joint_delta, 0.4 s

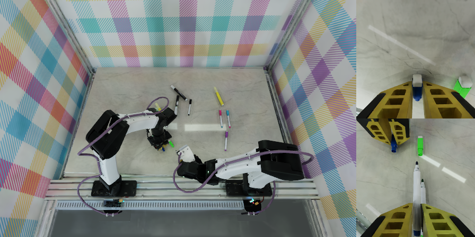R joints 84 84 30 -3 31 41, 120 -14 46, 57 40 -72, 57 -82 -1, 8. L joints -41 106 62 -51 8 -74, 204 97 16, -16 -5 -99, 55 -83 -5, 10. Camera -169 1 952, 50 1 -87, 0 -100 -1

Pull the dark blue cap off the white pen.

R496506491504511493492 L499490484521523501490
